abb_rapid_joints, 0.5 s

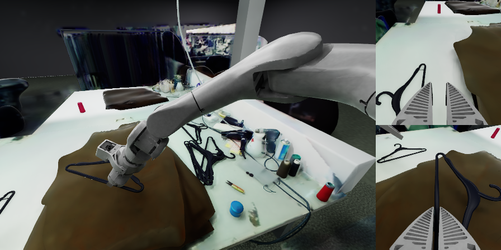R joints 33 2 -116 -97 114 -23 -23, 275 312 172, 26 57 -78, 95 -29 11, 10. L joints 114 40 -67 -107 -42 61 -24, 198 724 166, 67 22 -71, 31 -95 0, 33. Base. Camera -120 23 649, 87 -1 -50, -1 -100 0
T_ROB_R: MoveAbsJ [32.6,1.8,-116.0,-97.3,113.7,-22.8,-23.0], vmax, fine, tool0;
T_ROB_R: g_MoveTo 10.2;
T_ROB_L: MoveAbsJ [113.8,40.2,-66.6,-107.4,-42.0,61.1,-24.2], vmax, fine, tool0;
T_ROB_L: g_MoveTo 32.6;
Set_base [0.0,0.0,0.0];

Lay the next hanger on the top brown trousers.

T_ROB_R: MoveAbsJ [30.5,2.5,-117.1,-96.3,111.9,-21.9,-23.0], vmax, fine, tool0;
T_ROB_R: g_MoveTo 0.0;
T_ROB_L: g_MoveTo 33.5;
